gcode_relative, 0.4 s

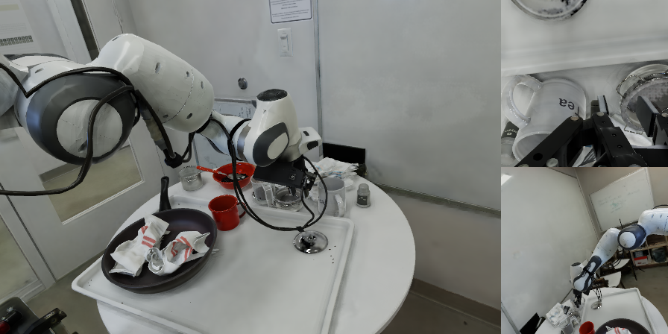R 815 -133 90, 30 3 -95, -5 100 1, 35. Camera 139 -517 585, 69 57 -45, 57 -81 -14

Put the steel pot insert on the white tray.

G91 G1 X3.7 Y2.3 Z1.2 A0.0 B-0.6 C0.0 S34.3
